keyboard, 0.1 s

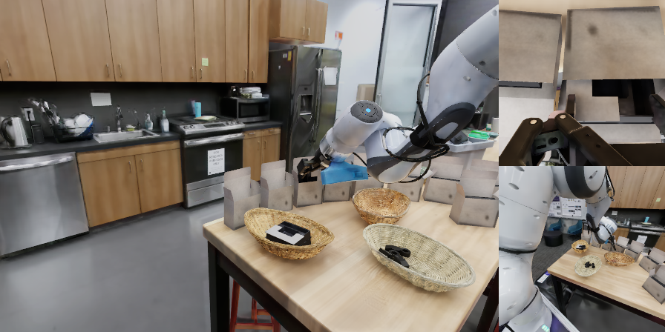R 216 311 875, -17 71 68, -96 2 -26, 72. Camera 423, 0 31 95, 100 -1 0

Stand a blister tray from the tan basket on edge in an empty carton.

> x10
